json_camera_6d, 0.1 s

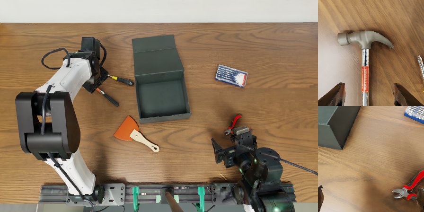R 232 110 685, -27 -54 80, 95 -30 11, 91. L -262 -93 810, -24 12 96, 62 -75 25, 43. Camera 789, 0 -33 -94
{"right": {"position": [0.232, 0.110, 0.685], "rotation": [-0.178, -0.784, -0.595, 0.947, -0.300, 0.112], "gripper": 0.091}, "left": {"position": [-0.262, -0.093, 0.810], "rotation": [-0.748, -0.656, -0.101, 0.620, -0.745, 0.246], "gripper": 0.043}}

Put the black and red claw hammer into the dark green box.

{"right": {"position": [0.232, 0.110, 0.685], "rotation": [-0.178, -0.784, -0.595, 0.947, -0.300, 0.112], "gripper": 0.091}, "left": {"position": [-0.264, -0.080, 0.827], "rotation": [-0.751, -0.654, -0.090, 0.616, -0.743, 0.260], "gripper": 0.042}}
